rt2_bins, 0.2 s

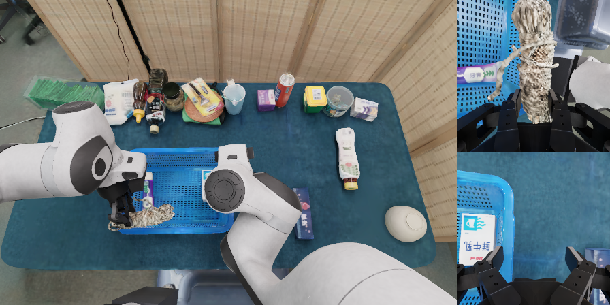R 429 -49 153, 34 -13 -93, 12 -98 18, 80. L 303 254 174, -47 -8 -88, -86 -19 47, 33. Camera 226 -19 850, 38 2 -93, 6 -100 0

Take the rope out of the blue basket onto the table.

0 129 144 125 125 123 129 15 121 149 128 128 128 128 200
